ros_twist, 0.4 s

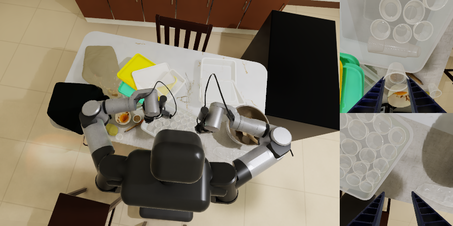R 249 -199 154, 0 0 -100, 18 -98 0, 48. L 326 134 133, 1 8 -100, -99 14 1, 40. Camera 28 -2 1201, 30 1 -95, 8 -100 1

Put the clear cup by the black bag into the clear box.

right_twist: {linear: {x: 0.000, y: 0.000, z: 0.000}, angular: {x: 0.00, y: 0.00, z: 0.00}}
right_gripper: {position: 0.048}
left_twist: {linear: {x: 0.061, y: -0.251, z: 0.000}, angular: {x: 0.00, y: 0.00, z: -0.36}}
left_gripper: {position: 0.037}
